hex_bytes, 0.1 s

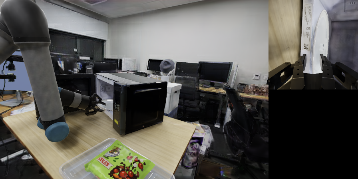R -180 298 741, 65 43 62, 31 -90 29, 31. Camera 371, 1 23 97, 100 -6 0

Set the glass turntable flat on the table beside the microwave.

800800800800800800AC5
